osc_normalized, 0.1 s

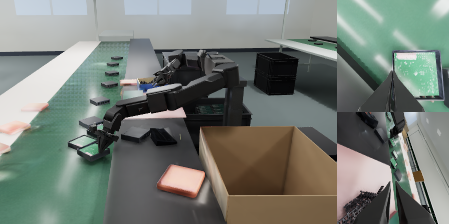R 376 -107 162, 60 72 -34, 57 -9 81, 11. L 657 463 10, 38 35 -86, 69 -72 1, 2. Camera 475 1723 650, -10 -93 -34, -99 10 0

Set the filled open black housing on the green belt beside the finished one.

[0.000, 0.000, 0.000, 0.000, 0.000, 0.000, 0.80, 0.002, -0.001, -0.017, 0.000, 0.000, 0.000, 1.00]
